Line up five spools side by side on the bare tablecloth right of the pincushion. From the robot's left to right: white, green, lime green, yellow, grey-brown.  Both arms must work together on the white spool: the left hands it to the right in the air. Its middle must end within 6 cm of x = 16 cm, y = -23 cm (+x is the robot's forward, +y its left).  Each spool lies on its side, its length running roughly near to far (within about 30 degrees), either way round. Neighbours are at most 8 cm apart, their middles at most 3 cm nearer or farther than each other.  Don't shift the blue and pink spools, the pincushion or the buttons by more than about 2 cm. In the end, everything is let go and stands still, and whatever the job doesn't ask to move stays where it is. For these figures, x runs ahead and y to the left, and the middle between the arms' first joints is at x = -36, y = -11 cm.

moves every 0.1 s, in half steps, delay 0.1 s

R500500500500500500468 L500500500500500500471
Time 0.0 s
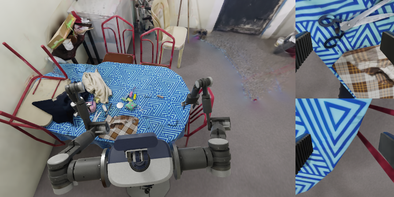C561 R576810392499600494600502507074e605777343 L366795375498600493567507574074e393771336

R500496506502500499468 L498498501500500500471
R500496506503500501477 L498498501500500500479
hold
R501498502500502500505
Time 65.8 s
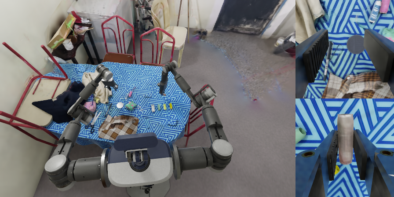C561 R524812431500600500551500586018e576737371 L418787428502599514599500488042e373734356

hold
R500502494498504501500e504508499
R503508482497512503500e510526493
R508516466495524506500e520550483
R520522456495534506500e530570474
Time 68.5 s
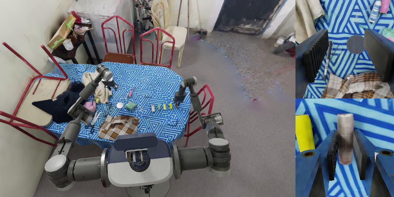C561 R556827410499600500600501508017e594776347 L418787428502599514599500488042e373734356

R500512500
R499508498
R499504498500500500519
R500502500500500500519
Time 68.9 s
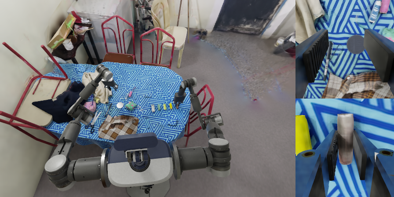C561 R556829410499600500600501508019e594777346 L418787428502599514599500488042e373734356

R500500500500500500514
hold
hold
hold
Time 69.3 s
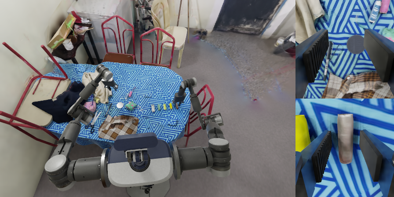C561 R556829410499600500600501508034e594777346 L418787428502599514599500488042e373734356

hold
R500474500
R500446500
R499418504500500500515
R499402504500500500515
R498394507502500499511
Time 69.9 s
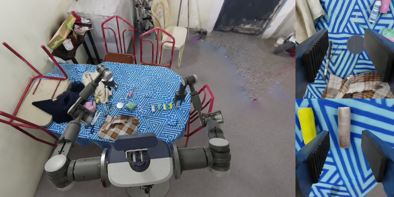C561 R557821408500600498600500509039e594774349 L418787428502599514599500488042e373734356

R500394506
R498408507
R498424507
R499460504
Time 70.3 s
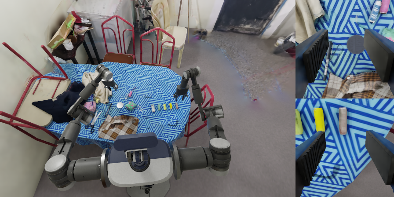C561 R557799409501600498600499509048e592764357 L418787428502599514599500488042e373734356

R499488504
hold
hold
hold
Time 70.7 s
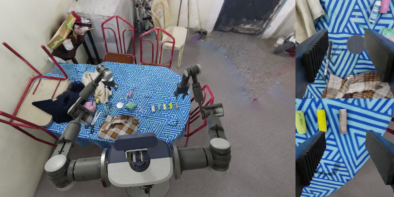C561 R557795409501600499600499509048e592762359 L418787428502599514599500488042e373734356

hold
hold
hold
hold
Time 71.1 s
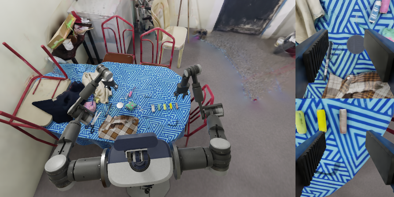C561 R557795409501600499600499508048e592762359 L418787428502599514599500488042e373734356

hold
hold
hold
hold
